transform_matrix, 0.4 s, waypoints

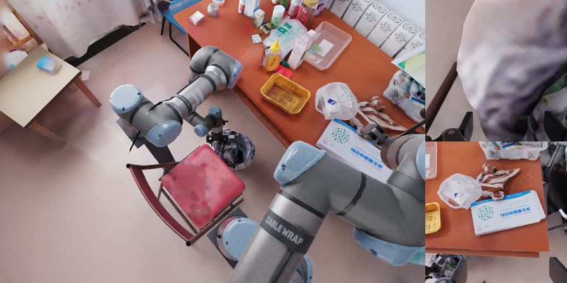R 371 -362 1219, 50 3 -87, 1 -100 -3, 88. L 324 156 222, -17 -31 -94, 67 -73 12, 77. Camera -61 -237 1779, 23 27 -94, 76 -65 0
right matrix: 0.867 0.013 0.499 0.371 -0.002 -1.000 0.029 -0.362 0.499 -0.026 -0.866 1.219; gripper: 0.088
left matrix: 0.719 0.674 -0.170 0.324 0.610 -0.729 -0.310 0.156 -0.333 0.119 -0.935 0.222; gripper: 0.077

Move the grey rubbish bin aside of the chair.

left matrix: 0.718 0.674 -0.171 0.323 0.610 -0.729 -0.311 0.155 -0.335 0.119 -0.935 0.221; gripper: 0.037
